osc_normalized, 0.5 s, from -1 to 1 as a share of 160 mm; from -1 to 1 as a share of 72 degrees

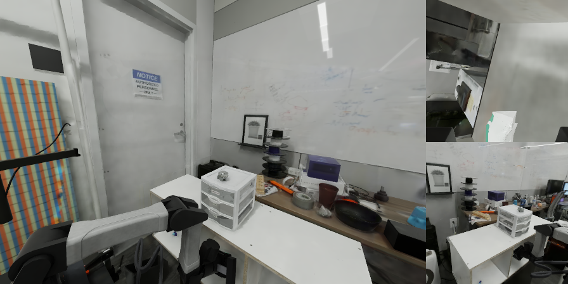R 521 -71 -228, 87 -12 -48, -49 -28 -83, 26. Camera 49 -395 444, 75 63 -19, 64 -77 2

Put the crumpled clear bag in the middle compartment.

[-0.096, 0.023, -0.182, -0.031, 0.090, 0.019, 1.00]
